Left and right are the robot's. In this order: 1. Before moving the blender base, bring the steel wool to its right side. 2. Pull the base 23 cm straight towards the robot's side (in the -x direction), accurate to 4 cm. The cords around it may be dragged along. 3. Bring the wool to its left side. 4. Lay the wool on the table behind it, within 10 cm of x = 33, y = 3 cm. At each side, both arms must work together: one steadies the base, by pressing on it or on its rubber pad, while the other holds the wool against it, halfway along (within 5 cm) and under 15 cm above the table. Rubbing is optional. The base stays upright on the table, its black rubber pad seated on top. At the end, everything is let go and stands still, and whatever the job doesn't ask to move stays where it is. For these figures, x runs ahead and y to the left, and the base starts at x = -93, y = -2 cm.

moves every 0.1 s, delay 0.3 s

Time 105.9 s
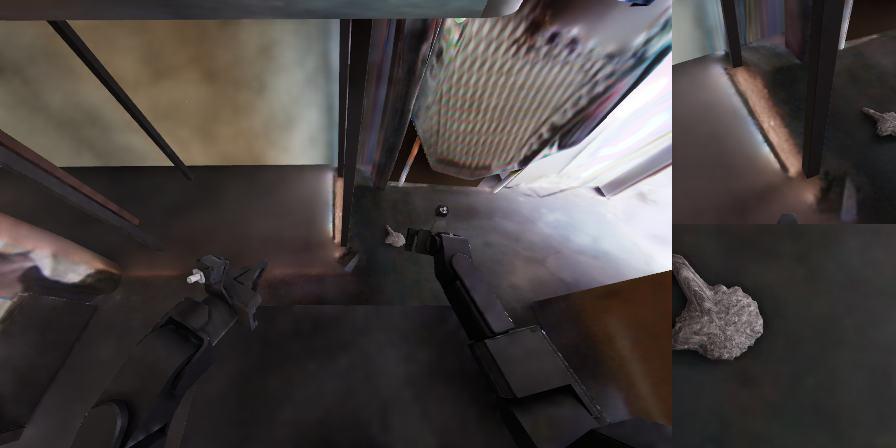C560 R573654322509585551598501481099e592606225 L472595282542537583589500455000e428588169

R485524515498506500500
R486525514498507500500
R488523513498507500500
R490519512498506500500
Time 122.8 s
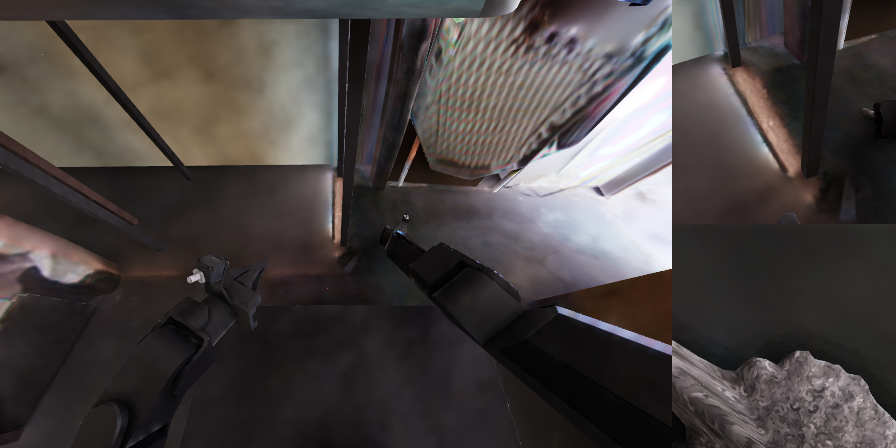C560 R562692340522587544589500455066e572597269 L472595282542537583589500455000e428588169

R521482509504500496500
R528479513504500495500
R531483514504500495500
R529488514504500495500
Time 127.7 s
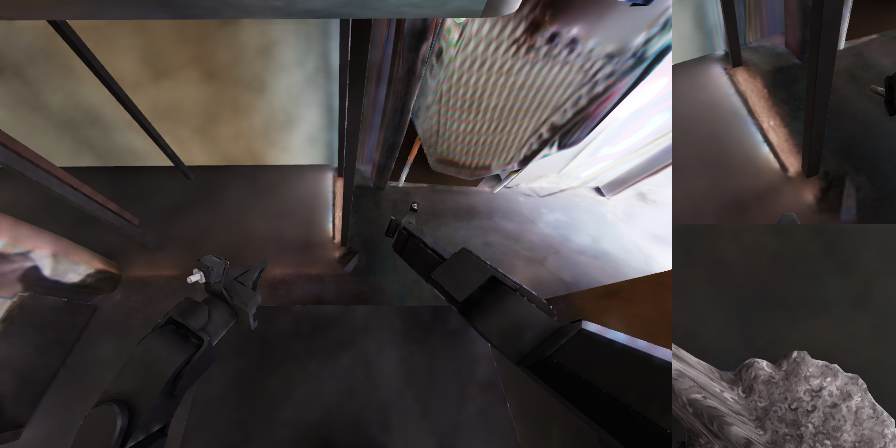C560 R567677341522586546591499458065e585597263 L472595282542537583589500455000e428588169

R502467488503494500500
R502467485502494500500
R501465485503493501500
R501463486503493501500
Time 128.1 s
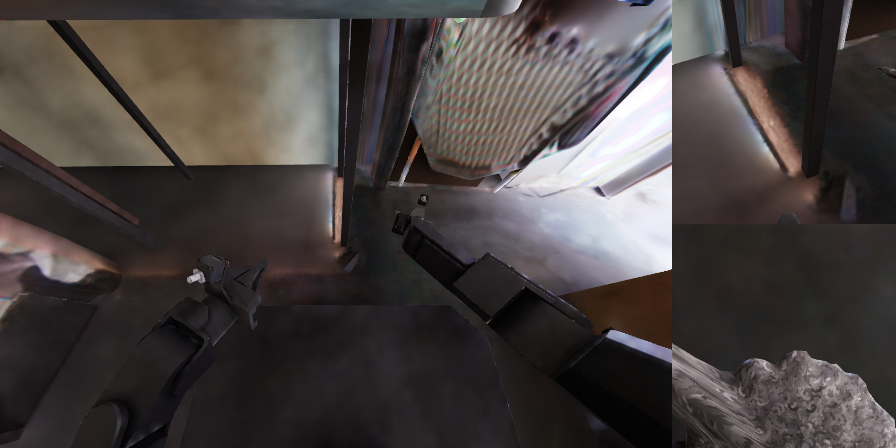C560 R569664339521584550593499462065e596595259 L472595282542537583589500455000e428588169

R502463484502494500500
R501463485503493500500
R500462486503493501500
R503461486503494500500
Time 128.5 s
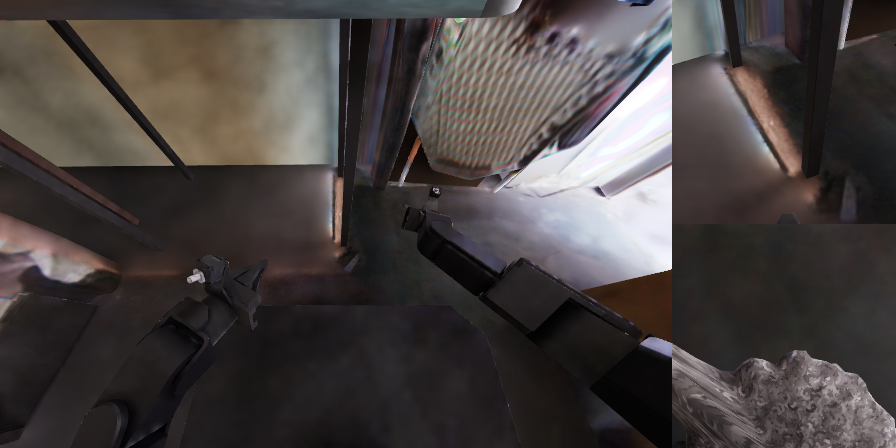C560 R572649336518583553595500468065e606591256 L472595282542537583589500455000e428588169

R503459487503493500500
R501459488503493500500
R503455492504493500500
R501454493504493501500
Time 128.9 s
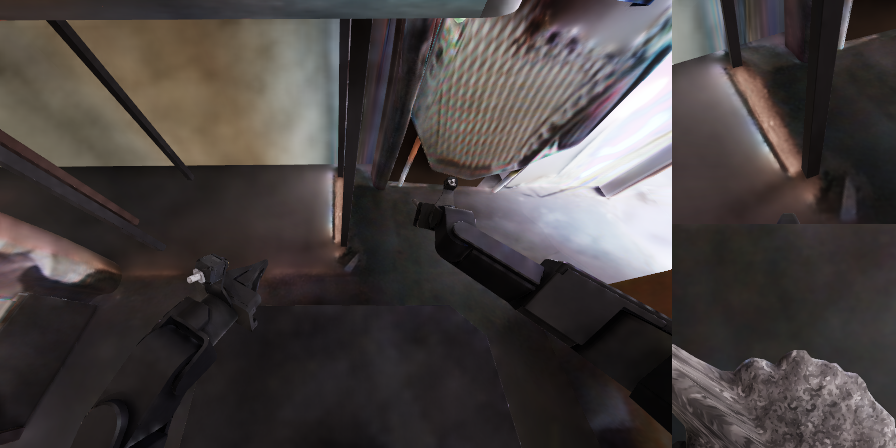C560 R574635331515581556597500474065e616584254 L472595282542537583589500455000e428588169

R500470495504496500500
R497488497502497500500
R493500496
R495499497
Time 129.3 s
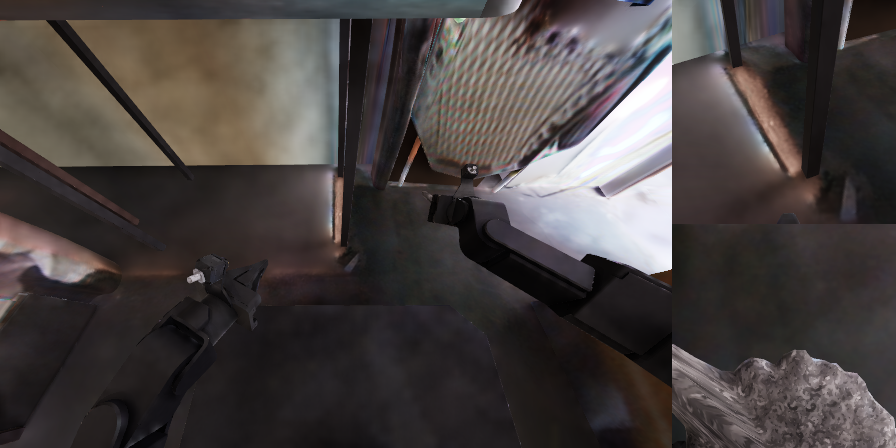C560 R577620329512579560598500481065e624577253 L472595282542537583589500455000e428588169

R496498497
R496498497
R498499498
hold
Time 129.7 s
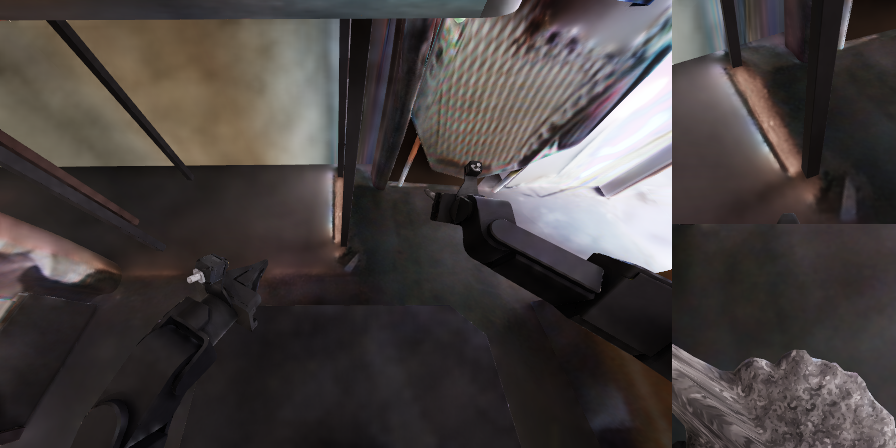C560 R577618328512579560598499481065e625575253 L472595282542537583589500455000e428588169

hold
hold
hold
hold
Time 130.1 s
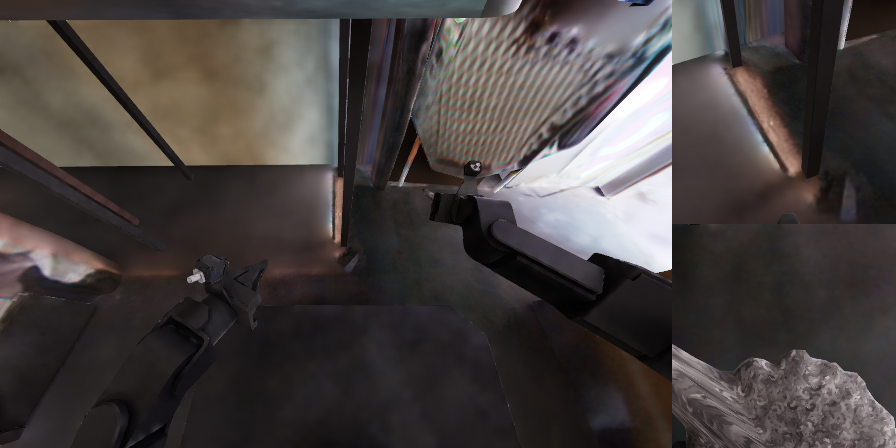C560 R576618328511579561598500482065e625575253 L472595282542537583589500455000e428588169

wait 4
R500494500e500495499 L500494500e500493499
R500487500e499488499 L500487500e500486499
R501480500e500481500 L500480500e500480499
R500474501e500475500 L500474500e500474499
R501469501e500470500 L500469500e500469499
R501465500e500466500 L500466500e500465499
R500462501e499463499 L500462500e500461499
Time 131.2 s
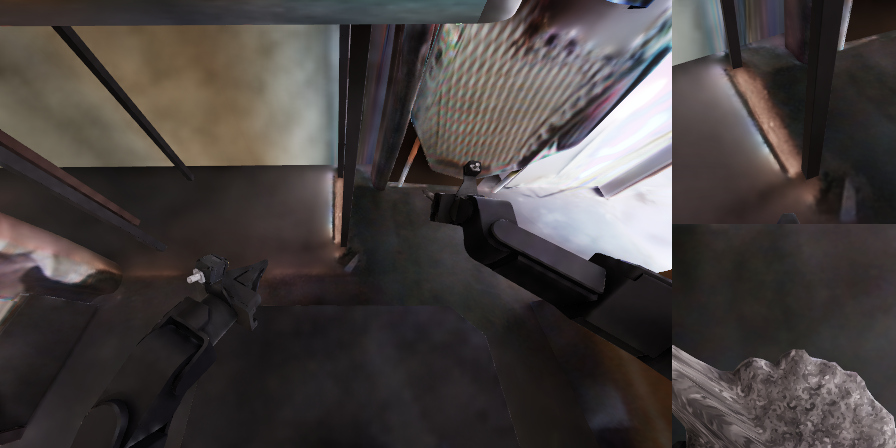C560 R576618328510579560599500483065e626575253 L472595282542537583589500455000e428588169

R500458504e499460499 L501458500e501457498
R500457505e497458498 L501455500e502453498
R501457504e497455496 L501455501e502449498
R501458504e496454495 L500455502503500500500e502445498
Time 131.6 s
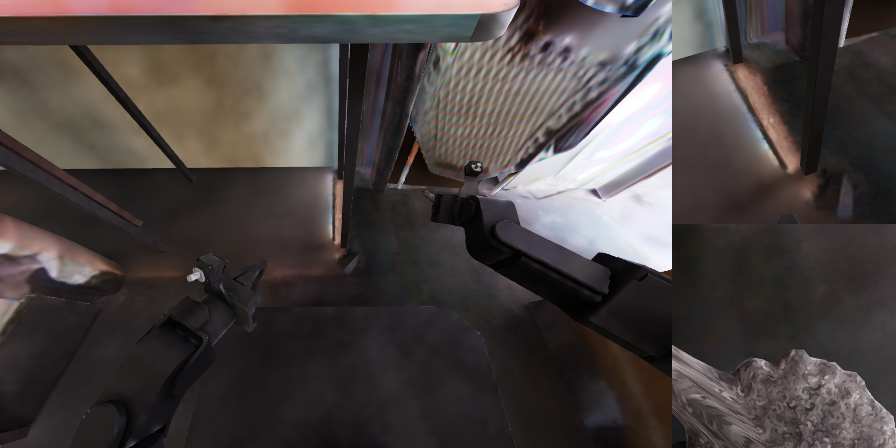C560 R576617326510580559599500483065e626574254 L472595282541540582590499456000e428588169

R501457505e495452493 L500455503503501500500e502441498
R501458504e494451491 L501455502503501500500e503437497
R501458504e493449489 L499455503503501501500e505432495
R500465504e492455487 L500463501e506434493
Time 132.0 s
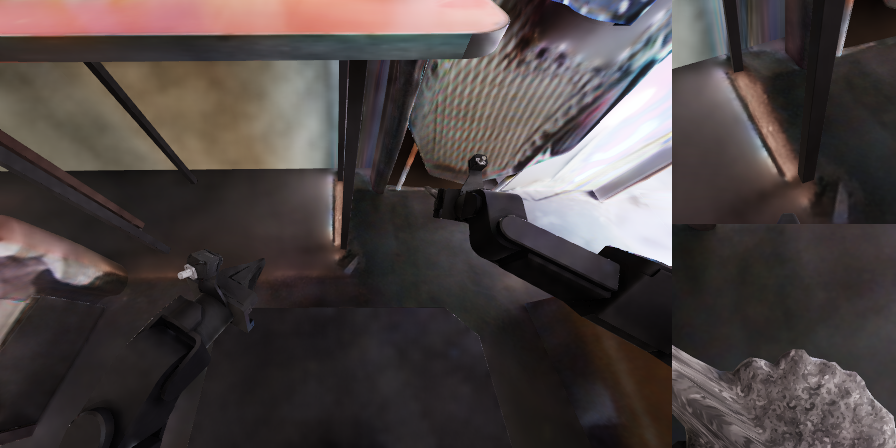C560 R576612327510580559599500483064e627572256 L472591281541539582590498456000e427588170

R500471504e490461486 L499469502503500501500e507437492
R501470503e490458485 L500468501e508433491
R501473502e490460485 L500472500e507436491
R501469502e490457485 L501467500e508431491
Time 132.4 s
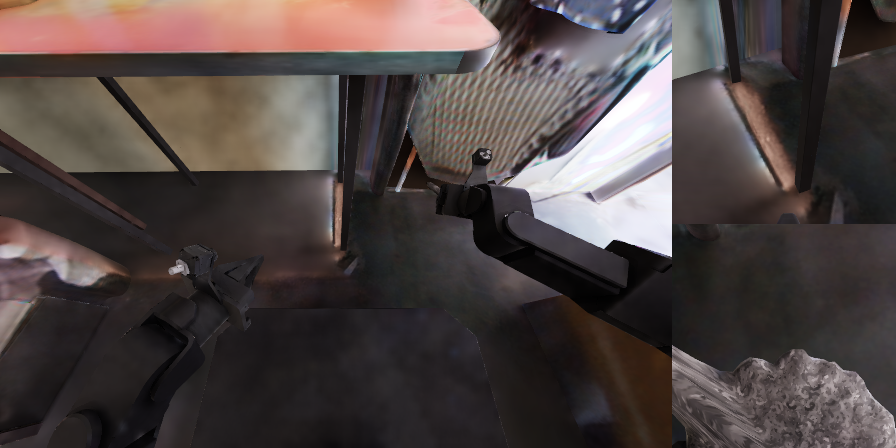C560 R576609327510580560599500483064e628570257 L472588282542538583590498456000e426589171

R501473502e490460485 L501470500e508434491
R500468503e490456485 L501466500e508430491
R501472502e490459485 L501469500e507433491
R501474503e490462485 L501471500e508436491
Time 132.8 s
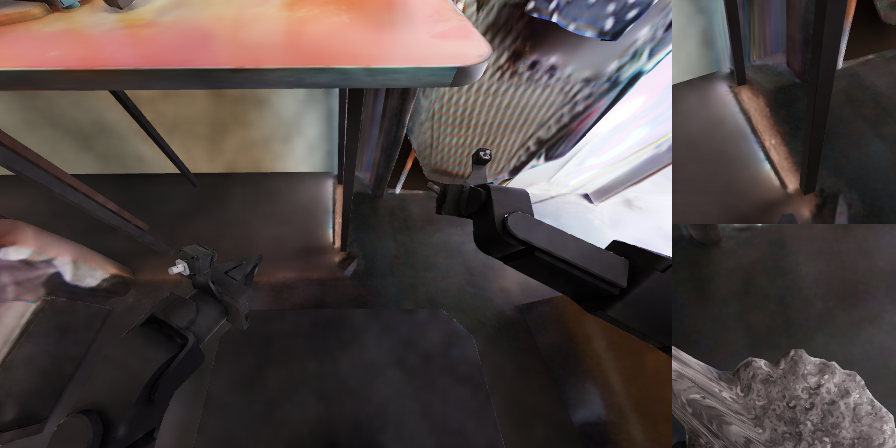C560 R576609327510580560599500484064e628570257 L471588282541539583590499456000e426589171

R501470502e490458485 L501468500e508432491
R501473502e490460486 L500472500e508435491
R500470502e490457485 L501468500e508431491
R501473501e490460485 L500471500e508434491
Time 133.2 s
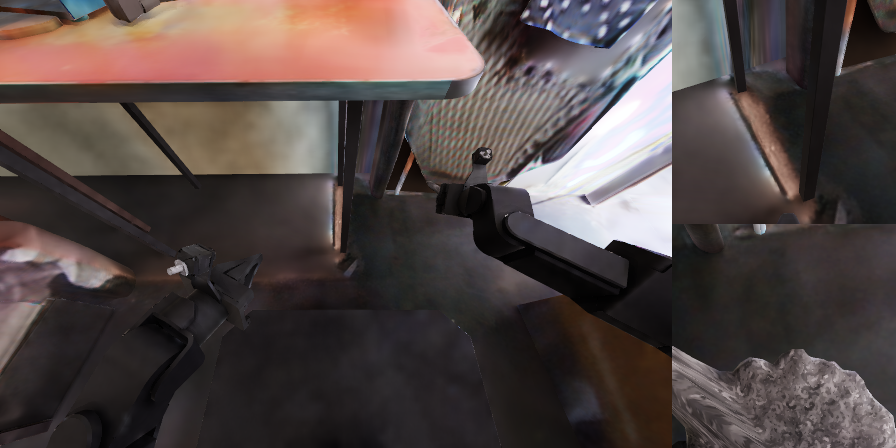C560 R576609327510579560599500484064e628570257 L472587282541538583590499456000e426589171

R501468503e490456485 L501466500e508430491
R501472502e490459485 L501470500e507433491
R500474503e490462485 L501472501e507436491
R501470502e490458485 L501469500e508432491
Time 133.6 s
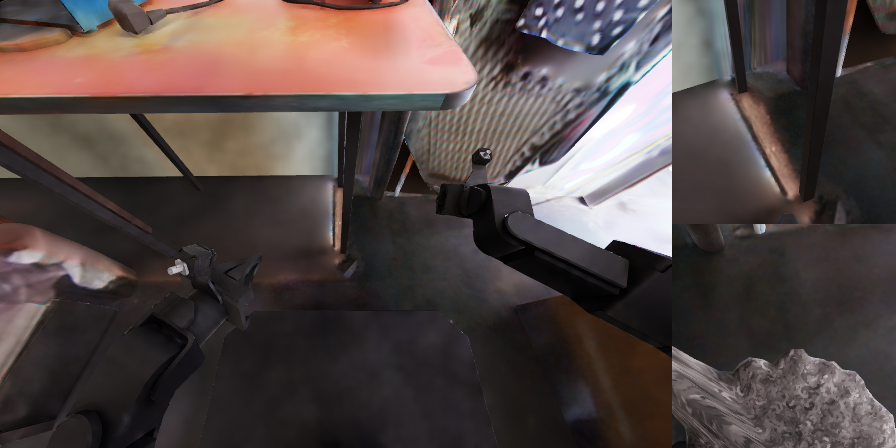C560 R576609327510580560599500483064e628570257 L471588282541539583590499456000e426589171

R501474502e490460485 L501472500e507435491
R501470502e490457485 L501468500e507431491
R501473501e490460485 L501472500e508434491
R501469502e490456485 L501467500e508430491
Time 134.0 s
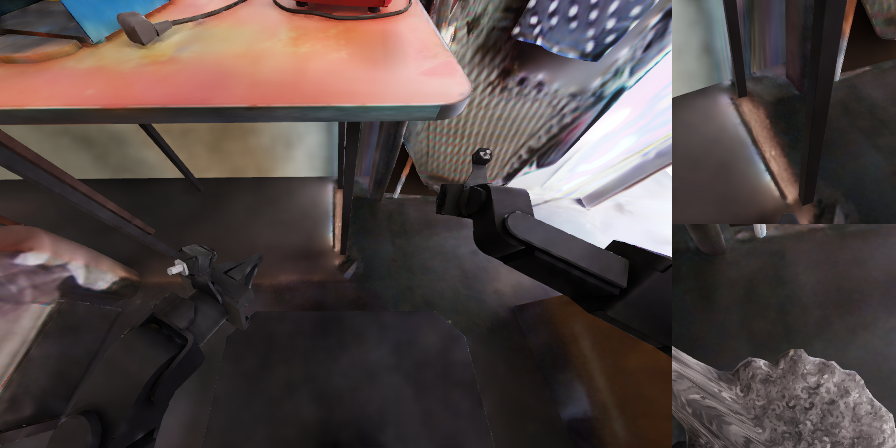C560 R576609327510579560599500483064e628570257 L472587282541538583590499456000e426589171

R501472502e490459485 L500471500e508433491
R501474503e490462485 L501472501e508436491
R501471503e490458485 L500469501e508432491
R501474502e490460485 L500472500e508435491
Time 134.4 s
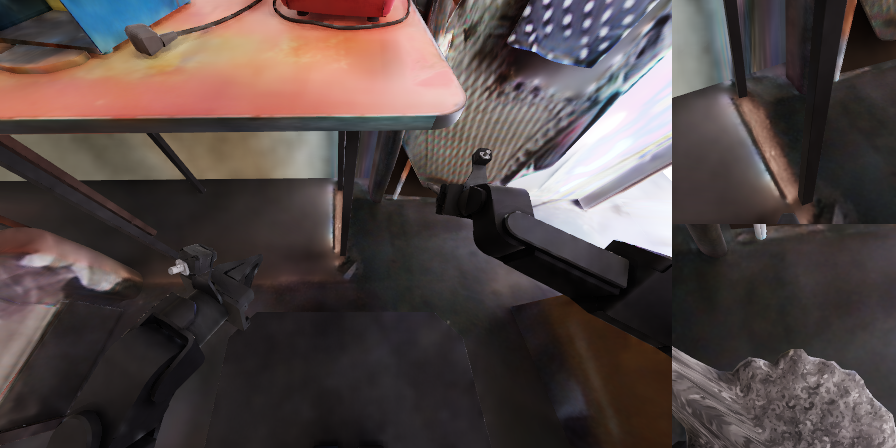C560 R576609327510580560599500484064e628570257 L472588282541539583590499456000e426589171

R501470502e490457485 L500467501e508431491
R501473501e490460485 L500472500e507434491
R501469503e490456485 L500467501e508430491
R501472502e490459485 L500471500e508433491
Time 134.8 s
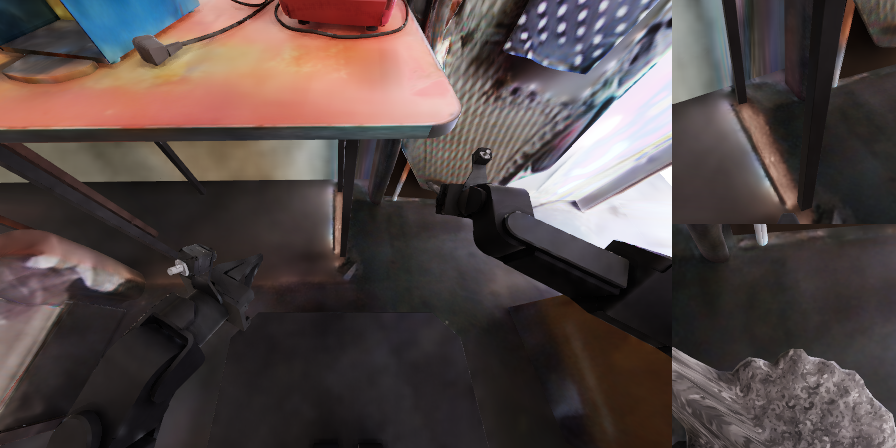C560 R576609327510579560599500484064e628570257 L472587282541538583590499456000e426589171

R501474503e490462485 L500473501e508436491
R501470503e490458485 L500469501e508432491
R501474502e490460485 L500472500e508435491
R501470502e490457485 L500467501e508431491
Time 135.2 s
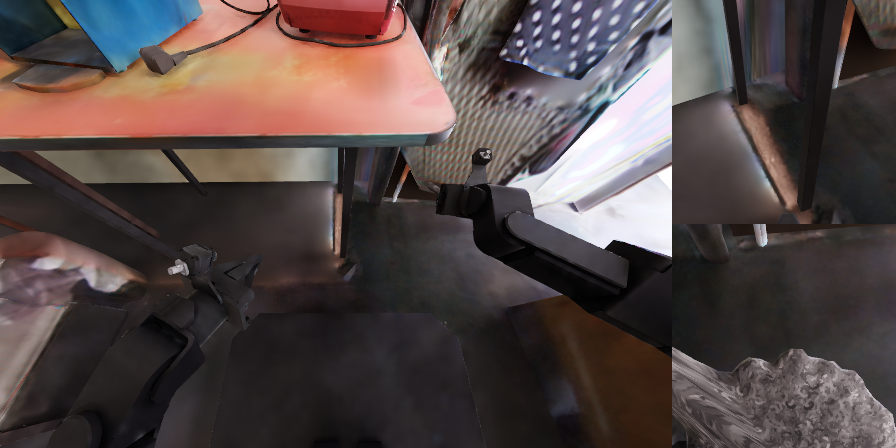C560 R576609327510579560599500484064e628570257 L472587282541538583590499456000e426589171

R501473501e490460485 L500471501e507434491
R501469502e490456485 L500467501e508430491
R501472502e490459485 L500470501e508433491
R501474503e490462485 L500473501e508436491
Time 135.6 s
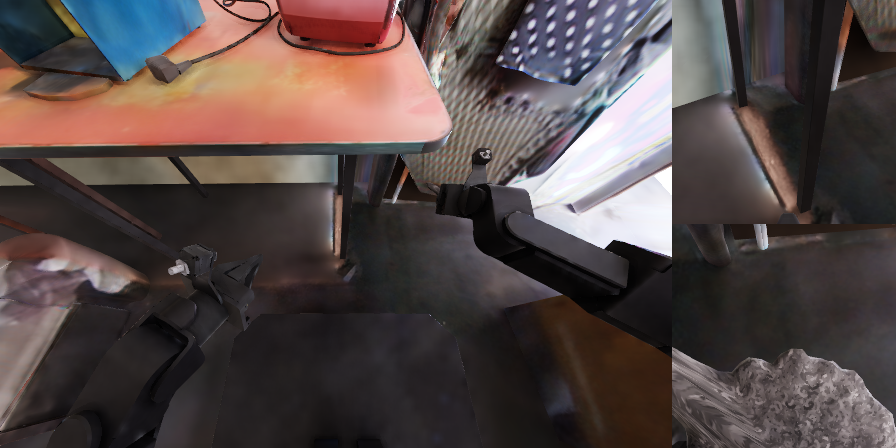C560 R576609327510579560599500484064e628570257 L472587282541539583590499456000e426589171

R501471503e490458485 L500469501e507432491
R501474502e490460486 L500472500e508435491
R501470502e490457485 L500468500e508431491
R501473502e490460485 L500472501e508434491
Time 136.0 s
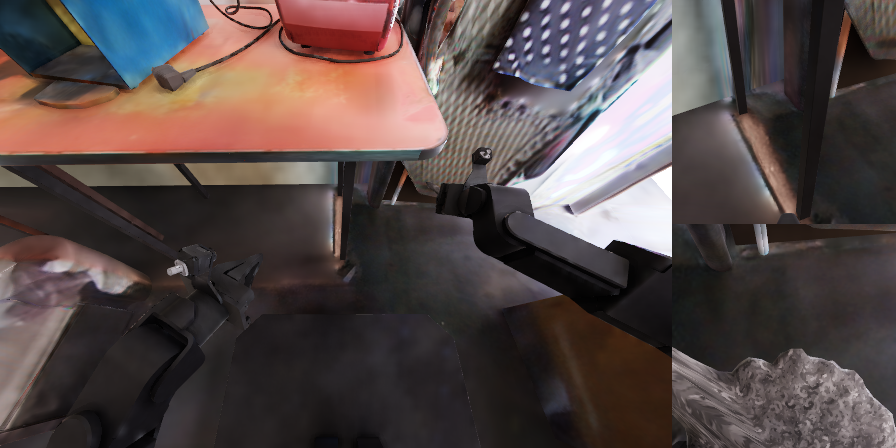C560 R576609327510579560599500484064e628570257 L472587282541538583590499456000e426589171

R501468503e490456485 L500468501e508430491
R501472503e490459485 L500470501e507433491
R501474504e490462485 L500473501e508436491
R501471503e490458485 L500469501e508432491
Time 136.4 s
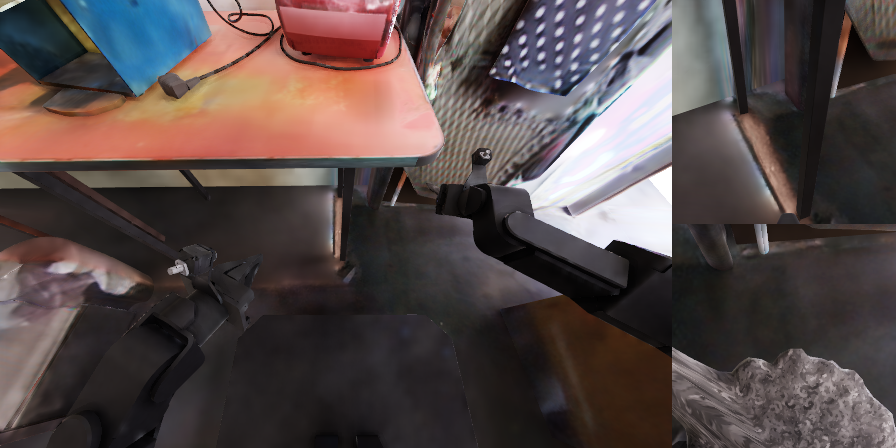C560 R576609327510580560599500484064e628570257 L472587282541538583590499456000e426589171

R501474502e490460485 L500472500e508435491
R501471502e490457485 L500468500e508431491
R501474501e490460485 L500471501e508434491
R501469502e490456485 L500468501e508430491
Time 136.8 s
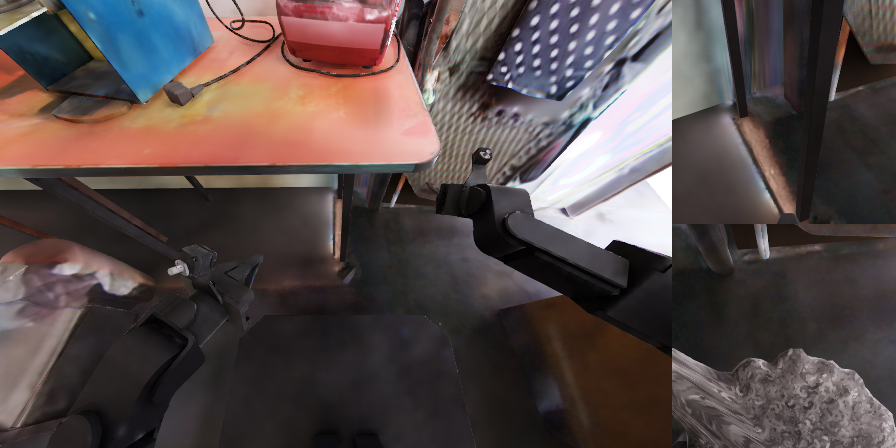C560 R576609327510579560599500484064e628570257 L472587282541538583590499456000e426589171

R501472502e490459485 L500470501e507433491
R501474503e490462485 L500472501e508436491
R501471503e490458485 L501469501e508432491
R501474502e490460485 L500472500e507435491
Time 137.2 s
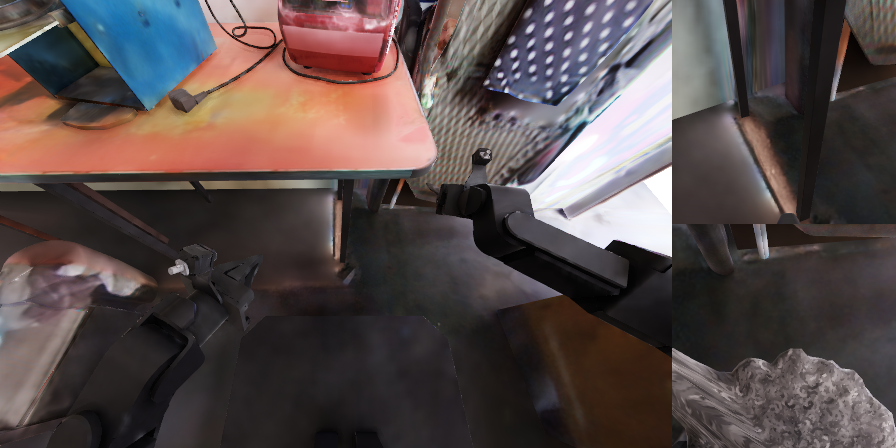C560 R576609327510580560599500483064e628570257 L472588282541539583590499456000e426589171

R501471502e490457485 L500467501e508431491
R501474502e490460485 L500472500e508434491
R501469502e490456485 L500467501e508430491
R501472502e490459485 L500471501e508433491
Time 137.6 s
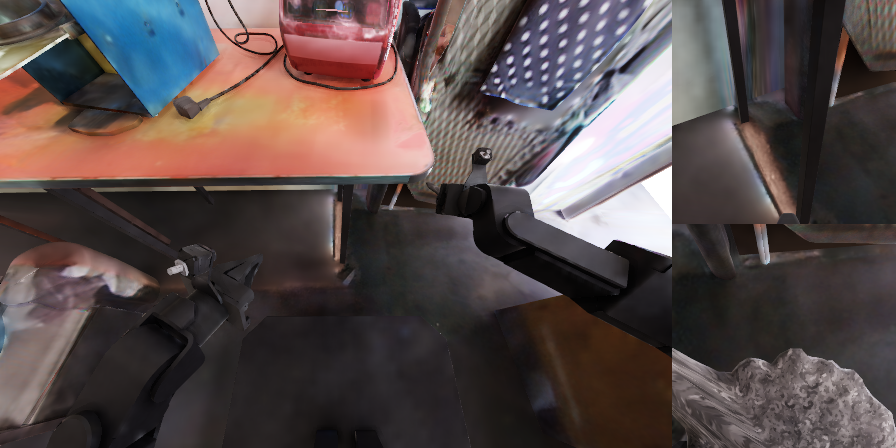C560 R576609327510579560599500484064e628570257 L472587282541538583590499456000e426589171

R501474503e490462485 L500473501e508436491
R501470503e490458485 L500469501e508432491
R501474502e490460485 L500472500e507435491
R501470502e490457485 L500468501e508431491
